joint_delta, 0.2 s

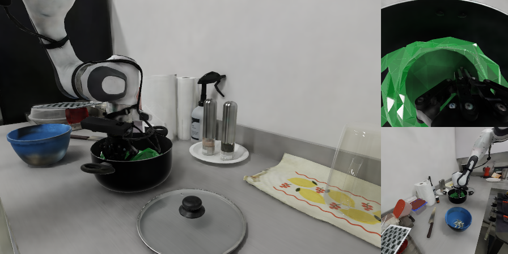R joints -7 41 8 -116 -14 146 -16, 543 22 21, -16 -3 -99, -47 88 5, 7. Camera 239 -596 368, 68 68 -29, 71 -70 2

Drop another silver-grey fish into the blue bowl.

R498487503497503490498493
